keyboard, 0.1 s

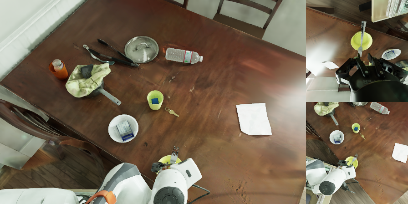R 66 859 162, 10 91 39, -96 -1 27, 34. Camera 1011, -1 89 45, 100 1 0

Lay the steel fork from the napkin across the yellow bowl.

esc
